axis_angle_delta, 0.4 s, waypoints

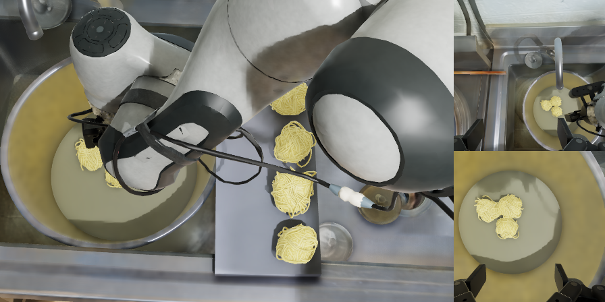R 367 143 -13, 4 2 -100, 20 -98 -1, 86. L 350 355 385, 46 0 -89, -3 -100 -2, 89. Camera -39 -14 950, 38 1 -92, 3 -100 0

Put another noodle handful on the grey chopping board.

right position: 1.0 4.7 -8.0; rotation: -0.33 -0.55 0.77 3.7; gripper: 8.6
left gripper: 9.0
